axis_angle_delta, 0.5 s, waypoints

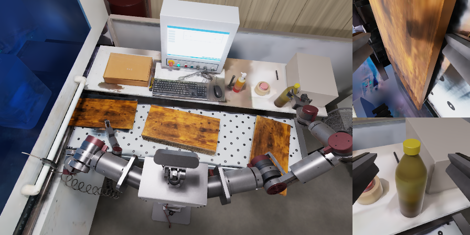R 603 -744 396, 87 -32 -37, -35 -94 0, 71. L 386 585 52, 69 56 -46, -56 1 -83, 70. Camera -184 -4 1379, 46 3 -89, 10 -99 2

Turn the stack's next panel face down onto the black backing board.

right position: 0.0 0.0 0.0; rotation: 0.46 -0.89 -0.07 0.1; gripper: 7.2
left position: -2.0 1.3 0.1; rotation: -0.07 1.00 0.03 0.4; gripper: 7.0
